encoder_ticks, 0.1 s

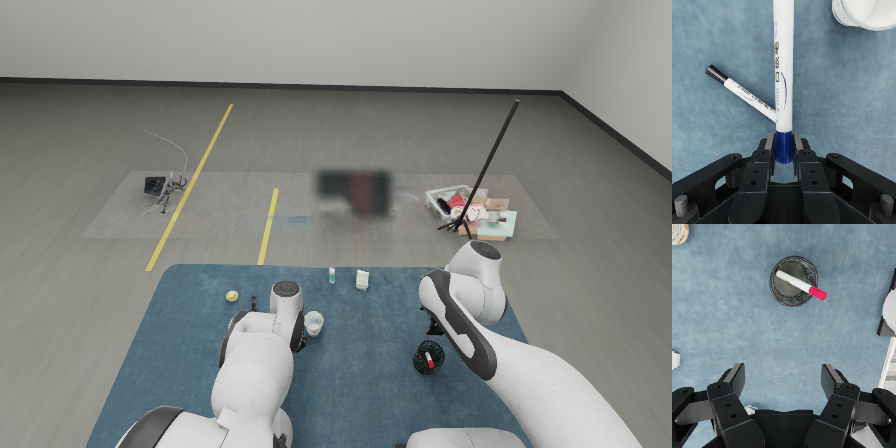R joints 3 -37 -6 -153 6 113 39, 334 -232 295, -4 16 -99, -100 -5 4, 69. L joints 14 -27 -31 -170 -17 136 -47, 272 196 129, -14 7 -99, 3 -100 -7, 15. Camera -81 51 1124, 69 1 -72, 5 -100 3
2085,1631,1982,310,2117,3337,2492,69,2202,1739,1690,115,1849,3595,1516,15

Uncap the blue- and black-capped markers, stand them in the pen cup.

2116,1699,1939,344,2174,3339,2423,65,2111,1685,1772,111,1776,3575,1693,0
